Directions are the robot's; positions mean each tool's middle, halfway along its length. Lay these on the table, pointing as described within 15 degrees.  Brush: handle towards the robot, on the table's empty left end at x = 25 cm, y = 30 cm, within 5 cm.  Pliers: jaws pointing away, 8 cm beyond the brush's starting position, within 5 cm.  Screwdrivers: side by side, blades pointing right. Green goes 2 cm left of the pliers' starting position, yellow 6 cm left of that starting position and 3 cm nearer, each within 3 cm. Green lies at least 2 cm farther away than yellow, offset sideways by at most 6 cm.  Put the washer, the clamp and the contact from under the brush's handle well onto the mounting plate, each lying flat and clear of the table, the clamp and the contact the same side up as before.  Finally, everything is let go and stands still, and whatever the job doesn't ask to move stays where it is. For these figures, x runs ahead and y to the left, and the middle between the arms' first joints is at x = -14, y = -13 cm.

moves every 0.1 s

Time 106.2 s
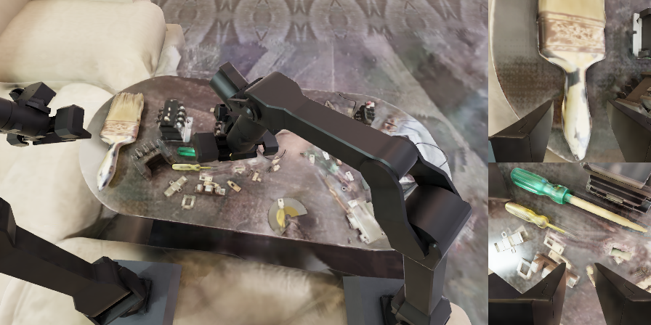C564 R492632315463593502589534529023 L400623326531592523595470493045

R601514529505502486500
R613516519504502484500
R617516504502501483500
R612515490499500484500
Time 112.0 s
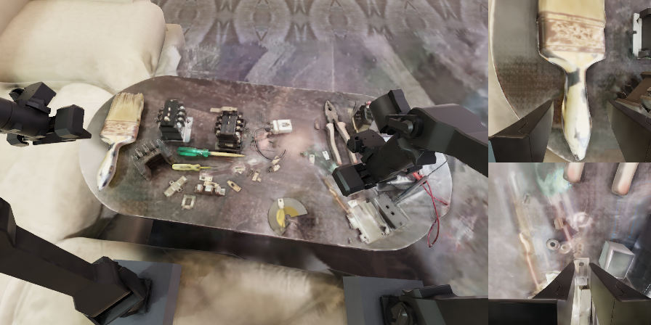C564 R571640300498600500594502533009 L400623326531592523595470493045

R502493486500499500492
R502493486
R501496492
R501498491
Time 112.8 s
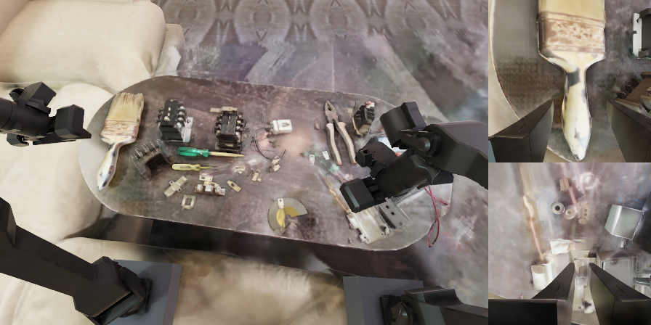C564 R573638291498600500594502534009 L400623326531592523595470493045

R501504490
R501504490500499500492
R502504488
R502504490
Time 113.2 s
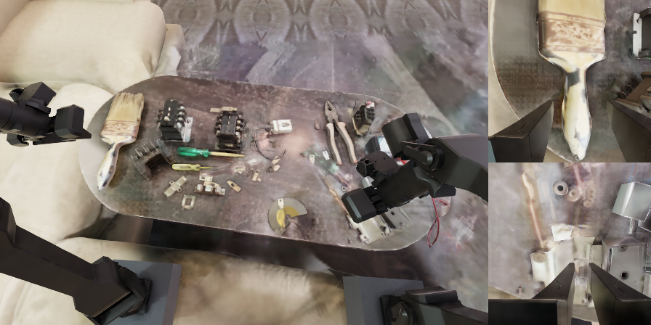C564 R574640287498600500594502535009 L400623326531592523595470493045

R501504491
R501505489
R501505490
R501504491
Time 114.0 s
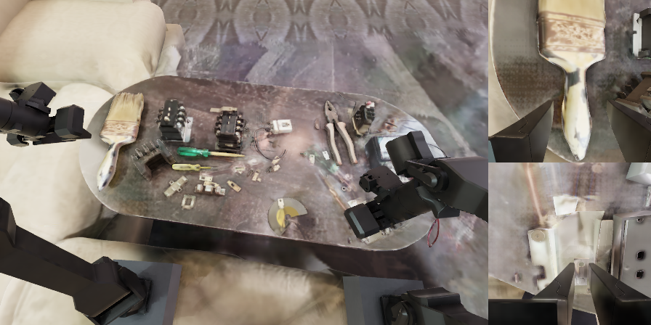C564 R575643280498600500594502535009 L400623326531592523595470493045

R501502494
R501503494
R501503494
R500502495
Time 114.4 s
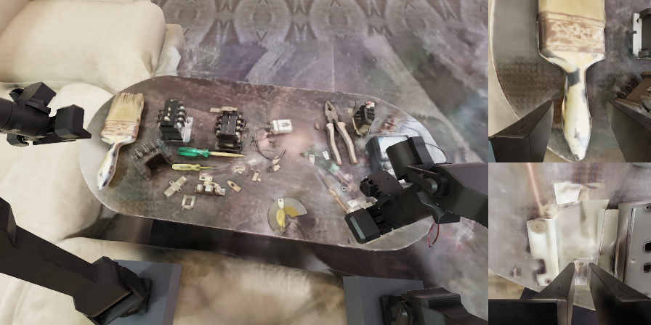C564 R575644278499600499594502535009 L400623326531592523595470493045

R500501496
R500501497
R501502496
R500503497
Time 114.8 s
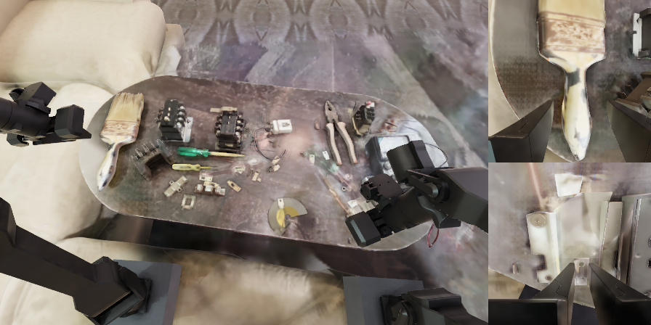C564 R576645276499600499594502535009 L400623326531592523595470493045

R500503496
R500502497
R501503496
R500502498
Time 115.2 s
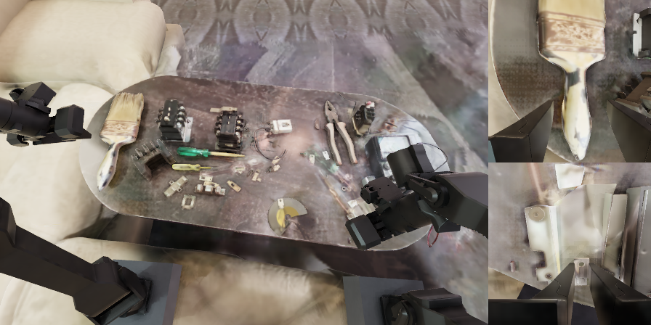C564 R576646275499600499594502535009 L400623326531592523595470493045

R500502499
R500503500
R500504500
R500504499
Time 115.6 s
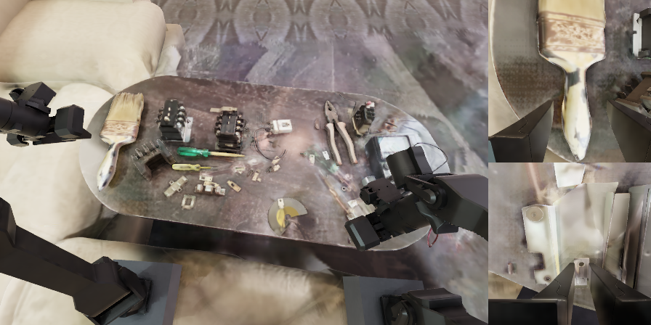C564 R576647275498600499594502535009 L400623326531592523595470493045

R500502500
hold
hold
hold
R499500499500499500514
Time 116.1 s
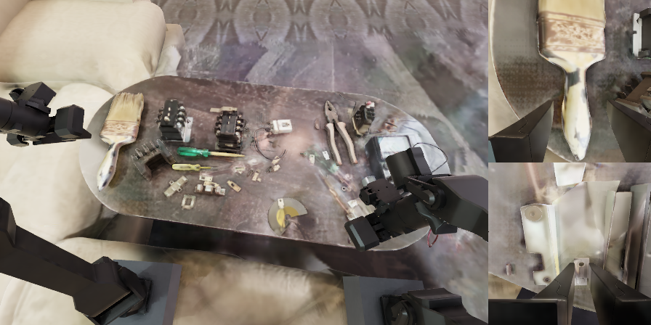C564 R576648275499600499594502535009 L400623326531592523595470493045

R499499500500499500510
R500498500500500500509
R500498500500500500495
R500495500
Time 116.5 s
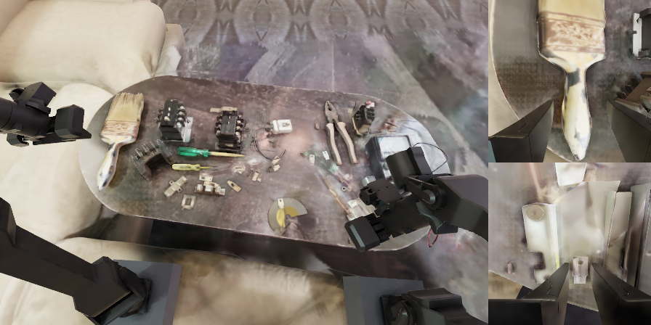C564 R576647275499600499594502535018 L400623326531592523595470493045

R500492500
R499494500
R499497500
hold
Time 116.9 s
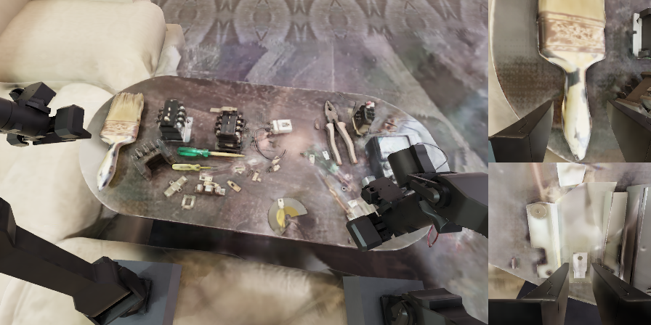C564 R576645275499600499594502535018 L400623326531592523595470493045

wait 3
R498498506
R493495521
R486492538
R479493550
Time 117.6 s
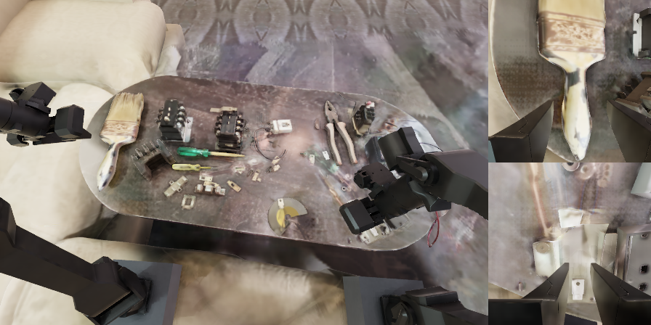C564 R572643285499600499593502536018 L400623326531592523595470493045

R475496552
R476500545
R483502529
R492502513
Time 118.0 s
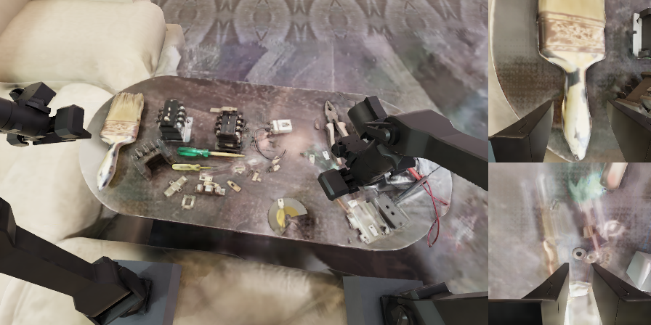C564 R564643300499600499593501536018 L400623326531592523595470493045

R498501503
hold
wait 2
R500502500501500500507
R500504500501500500507
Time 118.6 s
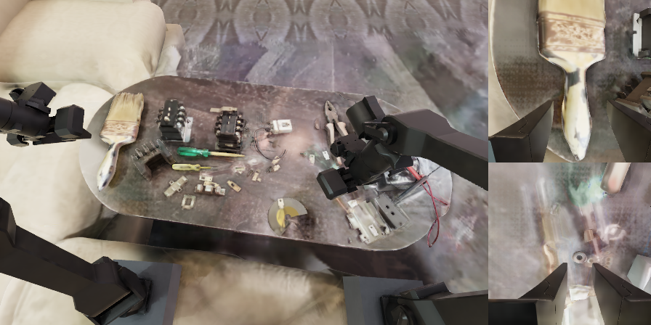C564 R564644301499600500593501536023 L400623326531592523595470493045

R501505500
R500504499
R500504500
R501504500
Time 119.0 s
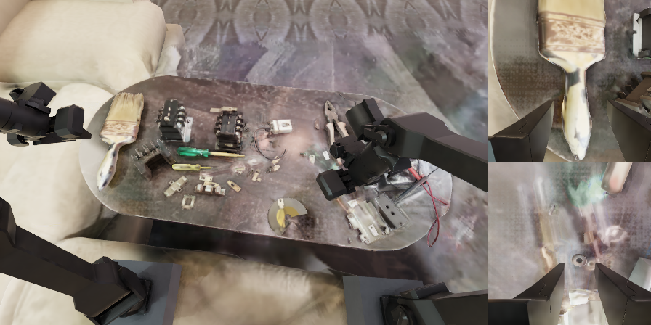C564 R564645301499600500593501536025 L400623326531592523595470493045

R501505500
R500504499
R500504500
R500505500
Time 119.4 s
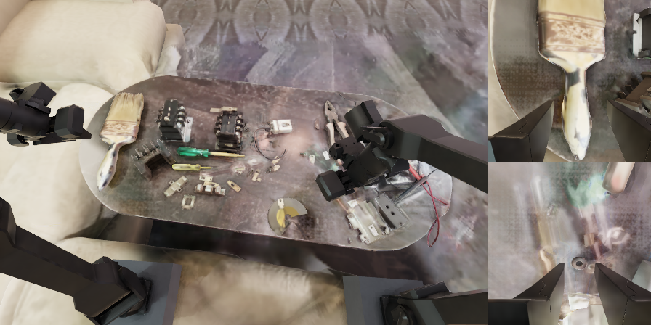C564 R564647301499600500594501535025 L400623326531592523595470493045

R500505500
R501504500
R501503500
R500503500
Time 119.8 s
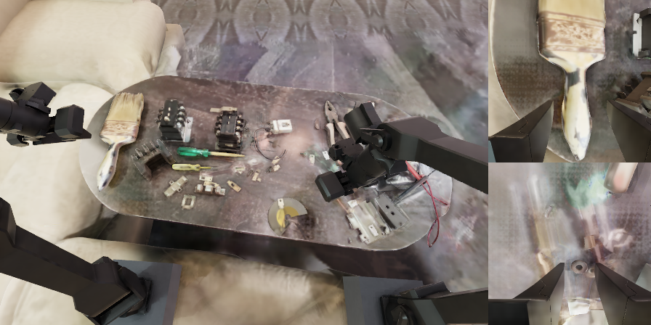C564 R564648301499600500594501535025 L400623326531592523595470493045

R500503499
R500503500
R500503500
R500500500
hold
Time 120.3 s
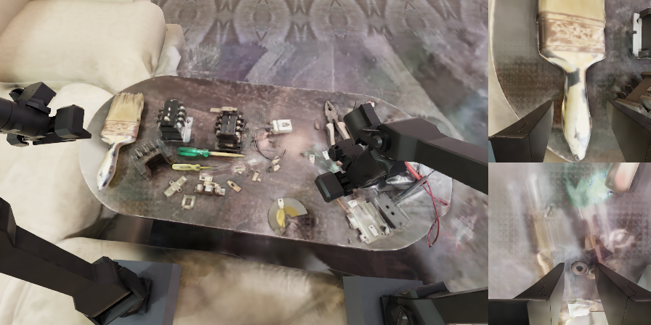C564 R564649301499600500594501535025 L400623326531592523595470493045

hold
hold
R500501500500500500475
R500501500500500500475
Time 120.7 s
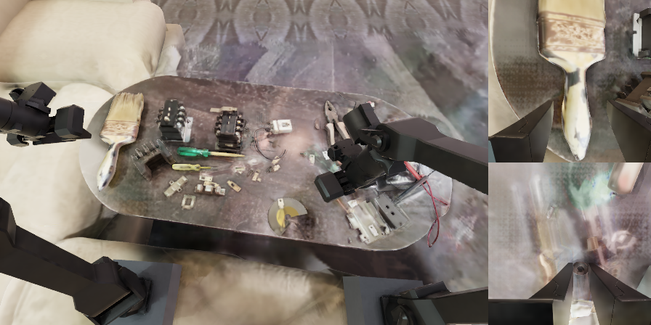C564 R564649301498600500593501536011 L400623326531592523595470493045

R501500500500500500489
R500500499500500500491
R500500500500500500491
R500501499500500500491
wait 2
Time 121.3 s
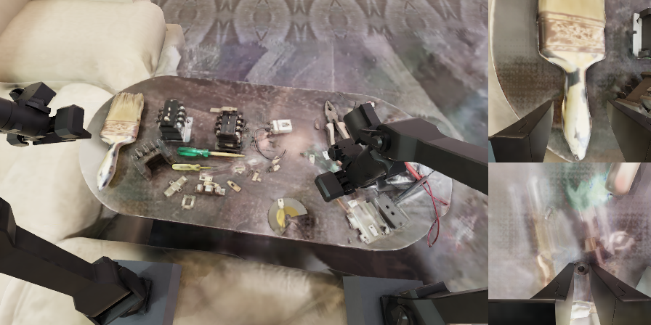C564 R564649301499600501594501535010 L400623326531592523595470493045

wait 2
R501493497
R502486495
R507481486
R511480477
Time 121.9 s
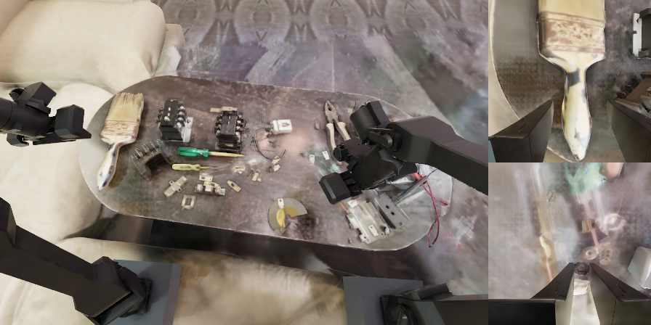C564 R566643297499600500594501535010 L400623326531592523595470493045

R511487478
R507494484
R506498487
R505500488499500500491
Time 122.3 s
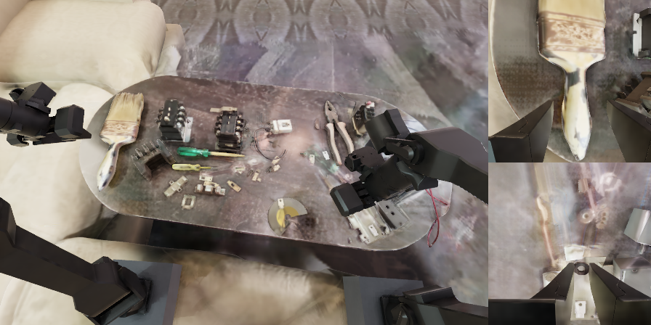C564 R569641290499600500594501535010 L400623326531592523595470493045

R505502488
R504502491
R504503492
R504503492
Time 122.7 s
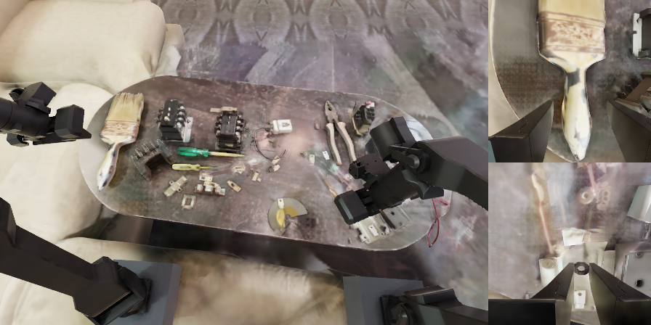C564 R571642286499600499594501535010 L400623326531592523595470493045

R504503492
R502503494
R502503495
R502502495
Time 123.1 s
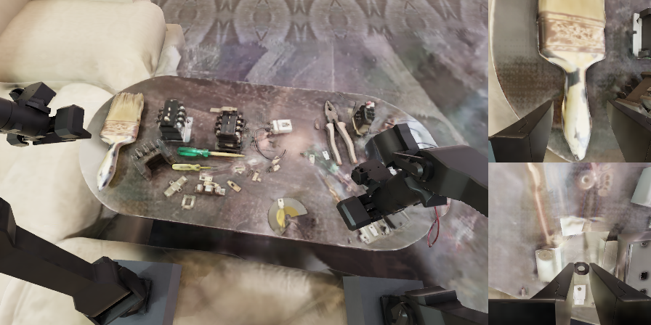C564 R572643284499600499594501535010 L400623326531592523595470493045

R502502495
R502502495
R502502496
R501501497
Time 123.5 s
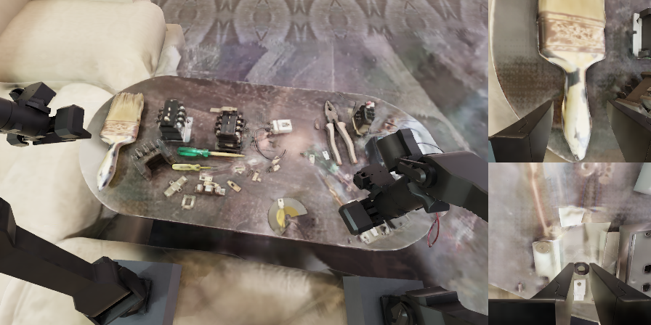C564 R573644282499600499594501535010 L400623326531592523595470493045

R501501497
R501501498
R501502497
R502503497
